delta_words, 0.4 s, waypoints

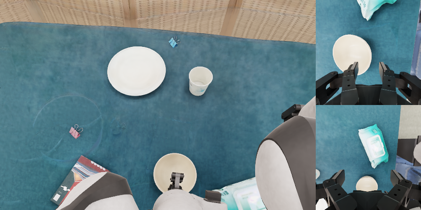R 231 488 122, 2 100 -1, -10 -1 -99, 85. L 37 670 75, 2 96 28, -11 28 -95, 40. Camera 788, 0 90 43, 100 0 0

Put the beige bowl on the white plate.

L right 5 down 70 away 16 tipnear 1 tipright 1 open 1
